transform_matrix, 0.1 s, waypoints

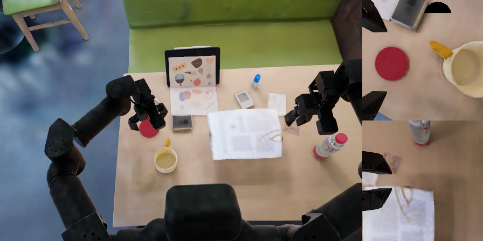R 415 -406 202, -1 0 -100, 1 100 0, 29. L 491 154 70, 1 0 -100, -42 91 -1, 108. Camera 23 31 1175, 40 -1 -92, -5 -100 -1
right matrix: -1.000 0.006 -0.007 0.415 0.006 1.000 0.000 -0.406 0.007 0.000 -1.000 0.202; gripper: 0.029
left matrix: -0.906 -0.423 0.012 0.491 -0.423 0.906 -0.001 0.154 -0.011 -0.006 -1.000 0.070; gripper: 0.108

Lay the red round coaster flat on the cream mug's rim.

right matrix: -1.000 0.007 -0.007 0.415 0.007 1.000 -0.001 -0.406 0.007 -0.001 -1.000 0.201; gripper: 0.030
left matrix: -0.868 -0.496 -0.005 0.499 -0.496 0.868 -0.002 0.166 0.005 0.000 -1.000 0.020; gripper: 0.107
